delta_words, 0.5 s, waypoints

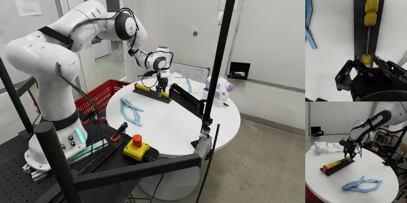R 71 646 1117, 1 100 2, 54 -2 84, 56. Camera 687, 0 54 84, 100 0 0

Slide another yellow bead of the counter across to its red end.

R right 1 up 1 away 2 tipaway 0 close 1
